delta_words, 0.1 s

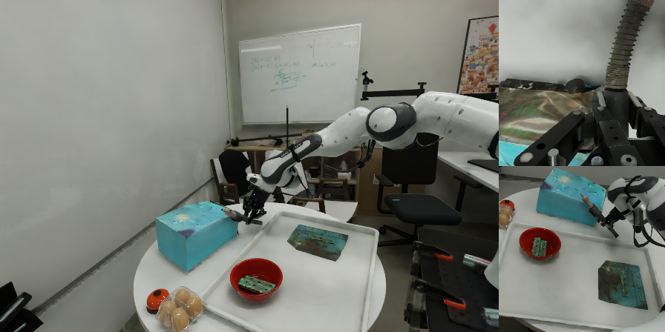R -37 520 961, -49 87 -8, 61 28 -74, 24. Camera 590, -1 27 96, 100 5 0

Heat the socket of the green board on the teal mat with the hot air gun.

R left 2 down 2 away 1 tipaway 1 close 24
